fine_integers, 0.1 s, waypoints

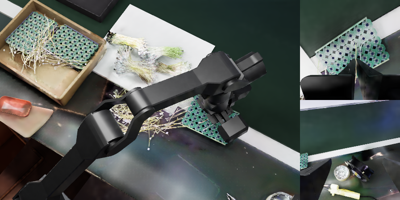R 354 -232 284, 78 -1 -63, -1 -100 1, 86. L 458 89 58, 9 -4 -100, -28 -96 1, 0. Camera 76 -55 975, 30 28 -91, 69 -73 0
35396,-23177,28369,28261,-70,13486,8593,45770,8878,5832,30834,-4448,1497,27

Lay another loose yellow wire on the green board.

35369,-23174,28345,28259,-71,13477,8600,45854,8832,4382,30880,-4390,1475,0
